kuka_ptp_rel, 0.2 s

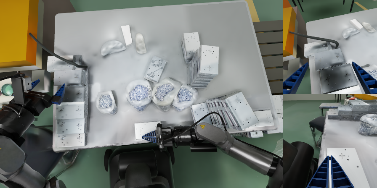R joints -16 -60 62 -101 43 -33 -29, 177 -39 37, -1 91 -42, 100 2 1, 4. L joints -7 19 29 -125 -135 -81 -68, 439 324 206, 78 -19 -59, -25 -97 -2, 101. Camera 267 -23 754, 18 -3 -98, -9 -100 1

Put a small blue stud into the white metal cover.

R: PTP_REL {A1 2.51, A2 3.01, A3 -3.28, A4 5.43, A5 -3.27, A6 -6.19, A7 -5.20}
R: GRIP(0.0)
